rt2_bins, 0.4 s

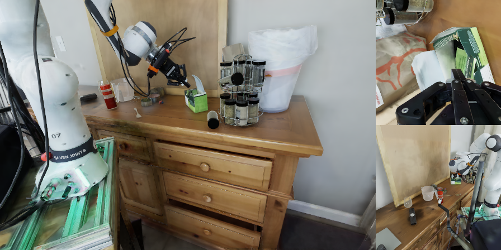R 472 248 121, 63 -30 -72, -64 33 -70, 3. Camera 201 -579 352, 26 85 -46, 94 -33 -8

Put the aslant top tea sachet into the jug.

0 120 130 123 128 128 127 138
